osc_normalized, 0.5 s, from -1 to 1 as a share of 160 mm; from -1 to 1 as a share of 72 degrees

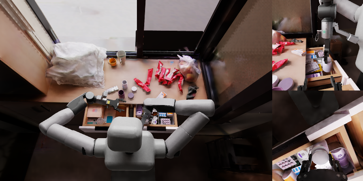R 243 -108 185, -1 0 -100, 49 87 0, 48. L 326 71 244, -13 -96 -26, -99 13 0, 70. Camera -86 -36 1298, 46 1 -89, 2 -100 0

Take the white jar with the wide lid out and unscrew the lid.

[0.001, 0.000, 0.175, 0.000, 0.001, -0.082, 0.89, -0.040, -0.157, -0.041, -0.001, -0.003, -0.010, -1.00]
